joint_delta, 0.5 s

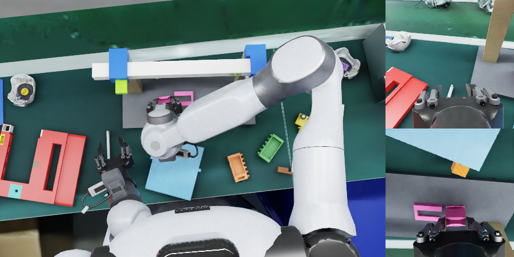R joints -156 -83 88 105 -39 -24 -72, 422 45 35, 50 1 -86, -3 100 -1, 35. L joints 104 -81 -11 -134 -20 32 -46, 313 202 68, 74 21 -64, 27 -96 0, 49. Camera 120 -3 1273, 17 -2 -99, -11 -99 0

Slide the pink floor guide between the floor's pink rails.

R490482514466519467472465 L500500500500500500500501
